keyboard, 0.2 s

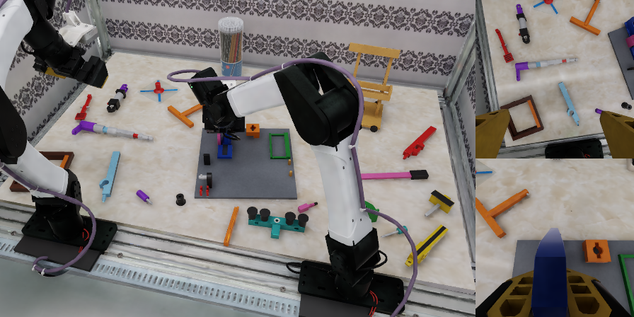R -34 673 819, 2 70 71, 100 -1 -2, 12. L -351 504 766, 16 91 39, 92 0 -38, 92. Camera 755, 0 70 71, 100 1 0

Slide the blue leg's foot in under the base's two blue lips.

R> a1 f1 s3 x12
